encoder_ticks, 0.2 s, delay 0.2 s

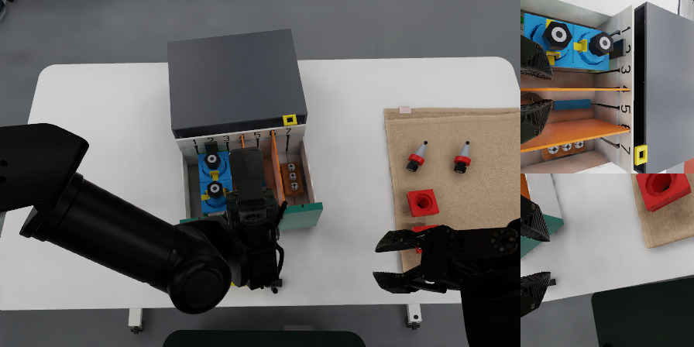R joints 11 -48 3 -143 -165 -56 -78, 310 -201 132, 13 49 -86, -97 25 0, 37. L joints -98 16 -134 -120 137 -42 70, 446 24 108, 61 7 -79, 12 -99 0, 25. Camera 174 -3 850, 39 1 -92, 0 -100 -1
2169,1502,2078,425,166,1415,1163,37,929,2228,522,684,3607,1569,2846,25

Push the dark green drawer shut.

2169,1502,2078,425,166,1415,1163,36,852,2283,535,523,3583,1562,2884,26
